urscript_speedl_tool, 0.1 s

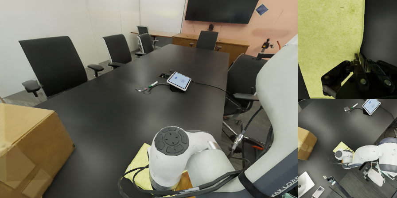R 55 557 152, 1 100 0, -52 0 -86, 9. Camera 579, 2 59 81, 100 -3 0

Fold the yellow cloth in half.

speedl(in_tool([0.007, 0.005, 0.001, 0.00, 0.00, 0.00]), a=5)
rq_move(255)
